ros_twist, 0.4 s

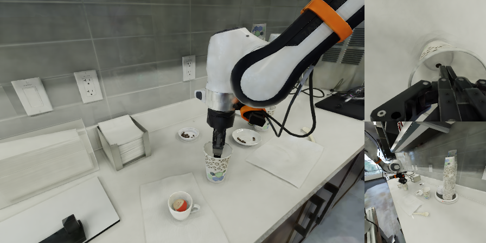R 490 192 89, 0 1 -100, -58 82 1, 5. Camera 231 544 447, 67 -56 -48, -66 -75 -3

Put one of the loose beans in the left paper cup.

twist: {linear: {x: 0.000, y: 0.000, z: 0.000}, angular: {x: 0.00, y: 0.00, z: 0.00}}
gripper: {position: 0.002}
